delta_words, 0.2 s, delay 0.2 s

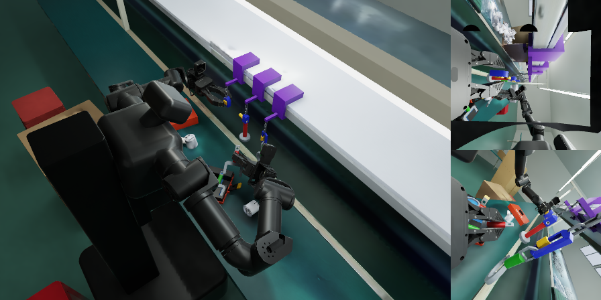R 44 1111 926, -44 38 81, 82 55 19, 18. L -3 994 1147, 70 0 -71, -71 0 -70, 41. Camera 1292, 0 76 65, 100 1 0

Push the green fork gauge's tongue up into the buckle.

R right 38 down 66 near 64 tipnear 22 cw 3 tipleft 9 close 18 L left 34 down 13 away 23 tipnear 3 ccw 3 tipleft 6 close 7
